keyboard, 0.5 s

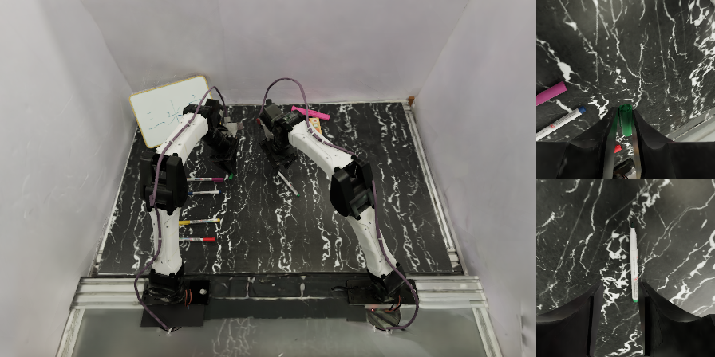R 13 873 566, -18 96 22, 86 4 50, 36. L -148 870 557, 41 91 -2, 88 -40 -28, 13. Camera 954, -3 86 51, 100 3 0

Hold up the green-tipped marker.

R> a1 r2 w1 x1 L> d1 w1 x13
